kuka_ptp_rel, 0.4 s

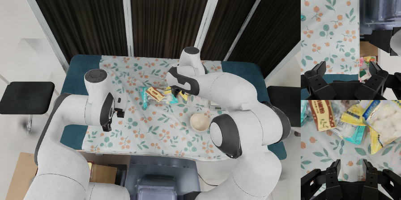R joints 5 22 9 -111 -1 127 -64, 579 -103 142, -10 2 -99, 54 -84 -7, 44. L joints -1 -39 0 -153 0 112 46, 325 241 295, -4 1 -100, -100 4 4, 85. Camera -20 57 1113, 49 1 -87, 4 -100 1

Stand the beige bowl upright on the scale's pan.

R: PTP_REL {A1 -5.12, A2 -3.95, A3 -0.66, A4 -7.11, A5 4.91, A6 2.81, A7 -5.97}
R: GRIP(44.6)
